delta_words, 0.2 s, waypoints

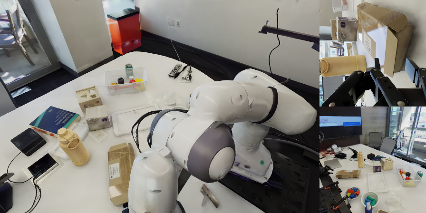R -135 822 192, -36 36 86, 22 93 -30, 45. Camera 904, 0 72 70, 100 0 0

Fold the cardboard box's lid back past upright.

R left 5 down 4 away 9 tipaway 0 open 1
